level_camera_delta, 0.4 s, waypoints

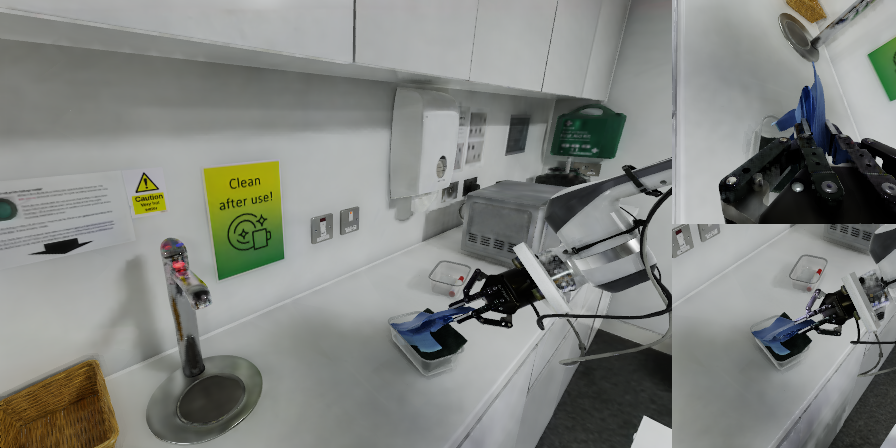R 249 384 581, -87 49 5, -33 -65 69, 18. Camera 537, 0 31 95, 100 0 0

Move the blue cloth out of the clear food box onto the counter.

R498488501501499499482
